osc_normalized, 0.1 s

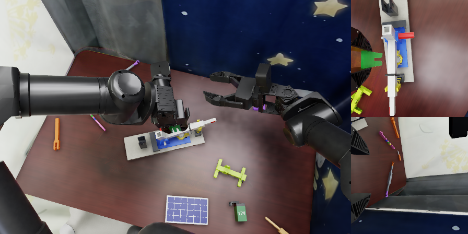R 558 17 202, 11 95 -29, 99 -14 -8, 60. L 406 81 180, 5 -14 -99, 38 -91 15, 25. Camera 148 14 969, 35 9 -93, 26 -97 0

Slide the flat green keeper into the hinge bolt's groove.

[0.135, -0.078, -0.073, -0.068, 0.068, -0.177, -0.29, -0.046, 0.042, -0.053, 0.056, 0.012, 0.032, 1.00]
